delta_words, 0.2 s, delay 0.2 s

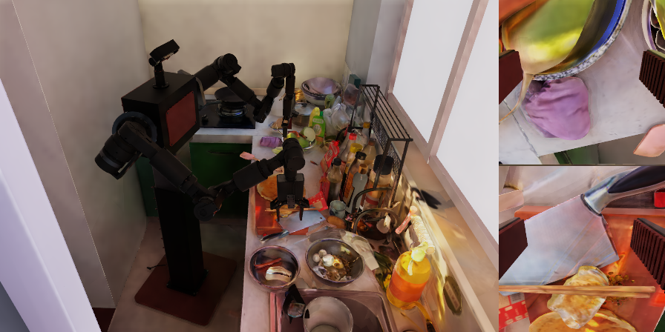R 157 987 1077, 5 99 10, -100 6 -1, 79. L 204 978 1744, 1 100 1, -34 1 -94, 86. Camera 1084, 0 56 83, 100 0 0

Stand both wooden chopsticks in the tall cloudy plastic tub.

R left 15 up 19 away 19 tipaway 5 cw 16 tipright 1 open 6 L tipaway 0
